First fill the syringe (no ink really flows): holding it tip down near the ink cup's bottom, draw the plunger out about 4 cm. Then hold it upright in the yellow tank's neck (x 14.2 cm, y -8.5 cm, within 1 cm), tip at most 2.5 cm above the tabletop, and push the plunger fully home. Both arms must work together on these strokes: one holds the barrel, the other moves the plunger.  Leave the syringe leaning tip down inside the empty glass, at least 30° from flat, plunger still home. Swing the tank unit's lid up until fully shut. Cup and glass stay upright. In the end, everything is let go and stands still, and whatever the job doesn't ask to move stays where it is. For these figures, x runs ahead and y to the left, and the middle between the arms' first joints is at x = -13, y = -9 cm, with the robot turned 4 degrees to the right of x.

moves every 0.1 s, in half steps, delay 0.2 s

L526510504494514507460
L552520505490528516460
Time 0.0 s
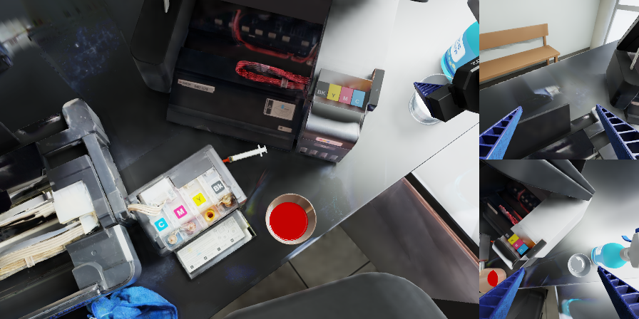C578 R566668322470583547585500553104e633610247 L406671297498530595600497503104e418674172

L558526506488530518460
L558526506488530518460
L560524507488532518470
L560524507486532515486
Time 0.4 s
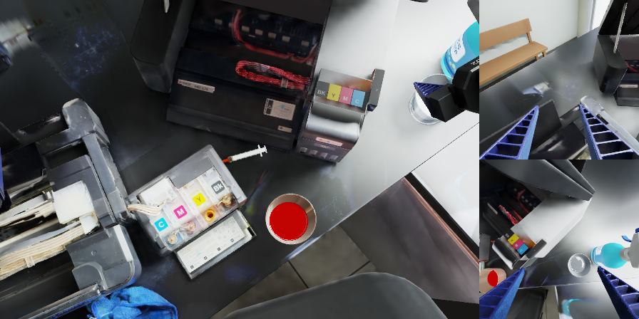C578 R566668322470583547585500553104e633610247 L416675298512537592598508484050e414669173

L560524507488532518500
L560524507488532518500
L560526505488532518500
L560524507488532518500
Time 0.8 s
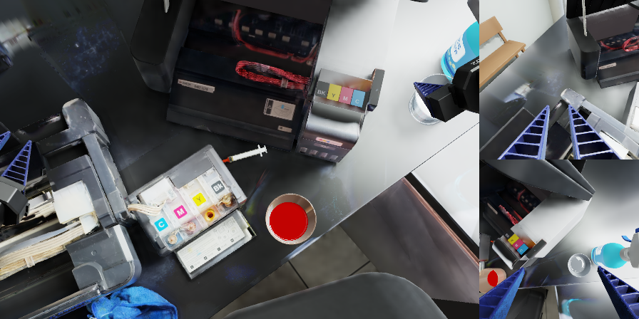C578 R566668322470583547585500553104e633610247 L429680300527548584590518460028e407663179

L560524507488530518500
L560522507488530518500
L560524505488532518500
L560522507488534518500
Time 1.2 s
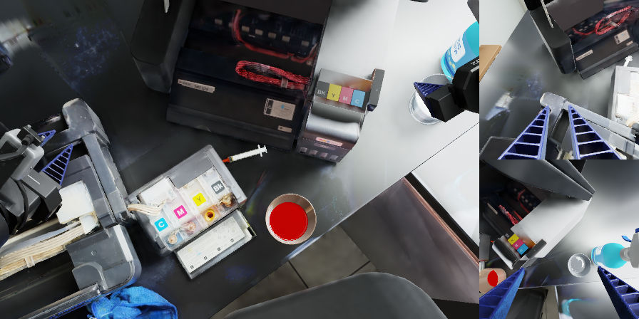C578 R566668322470583547585500553104e633610247 L442686301538559571576524439028e401659190

L560522507488532518500
L558522508490532518500
L560524507488532518500
L560522507488532518500
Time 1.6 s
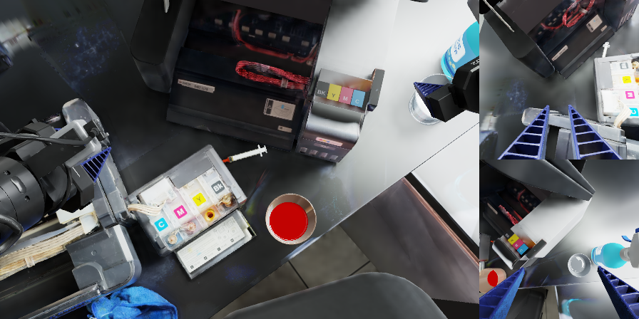C578 R566668322470583547585500553104e633610247 L454691301545571555555527421028e400656206

L562520507488532518500
L560522507488532518500
L559522509490532518500
L558524508488530518500
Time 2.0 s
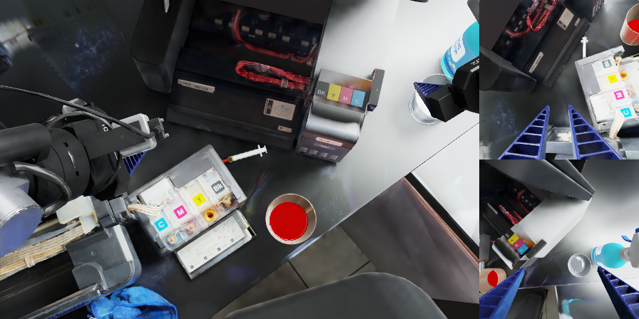C578 R566668322470583547585500553104e633610247 L467696302545581537531524408028e405656223

L560524507488532518500
L558526506488532518500
L558530506488530518500
L556534508488530518500
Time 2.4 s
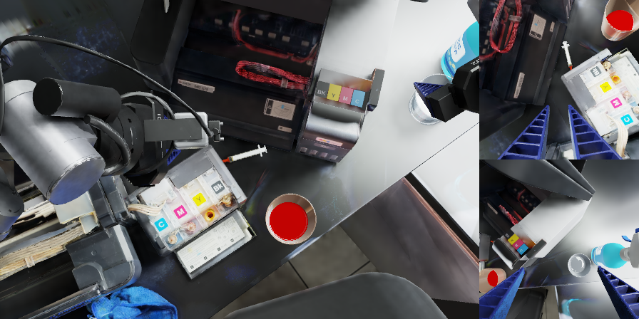C578 R566668322470583547585500553104e633610247 L480702303541589519505519402028e415655240

L552534507488528516500
L542530505491524514500
L532524505493518513500e545472538
L518512504496510507500e520470523
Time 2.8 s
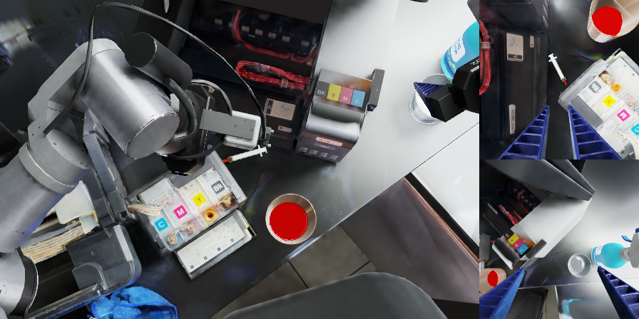C578 R566668322470583547585500553104e633610247 L491708304532595503482510402028e429652253

L513510505497508505500
L516512501497510505500
L518512500497510505500
L514510501497508505500
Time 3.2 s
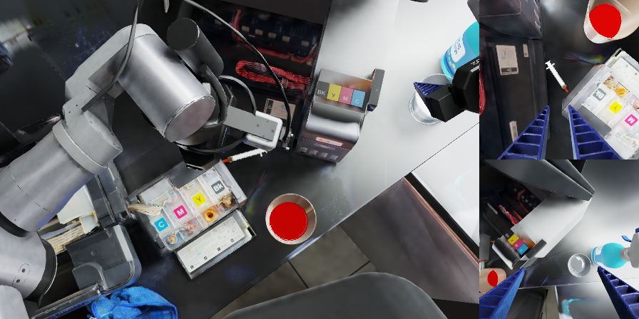C578 R566668322470583547585500553104e633610247 L495712305527596498473505404028e435648258

L510508502497506505500e519480514
L510506502497506503500e515478514
L507506504499506504500
L510508502499506504500
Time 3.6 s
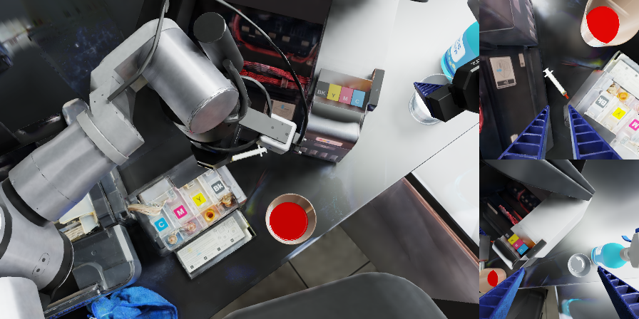C578 R566668322470583547585500553104e633610247 L499714305524597494467502406028e441647261

L510506502
L504502501
hold
hold
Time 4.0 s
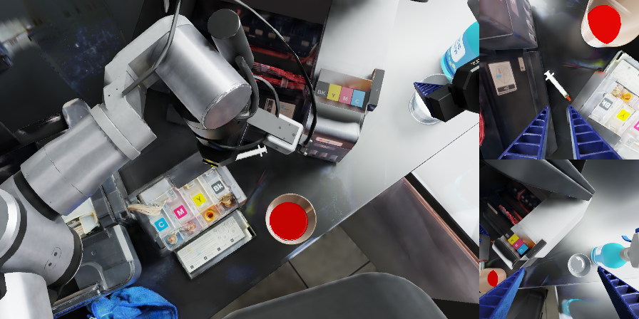C578 R566668322470583547585500553104e633610247 L500715305522597493464501407028e444646262

hold
L504524499505498513500
L511546498511496525500
L513532495507502516500
L509526498506500511500
L506532501509496516500
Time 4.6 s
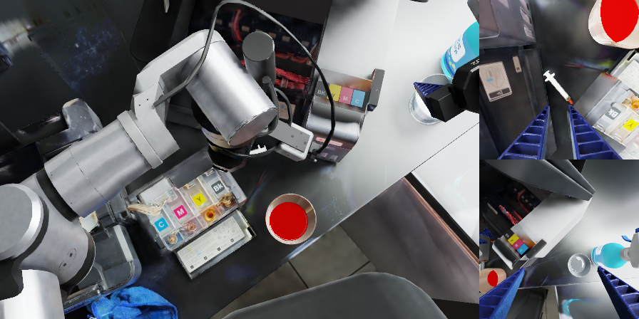C578 R566668322470583547585500553104e633610247 L502721305511599497465501406028e449647263

L511532494507500516500e527494506
L505520497504500509500e517488506
L500516500505500507500
L502518500503498505500
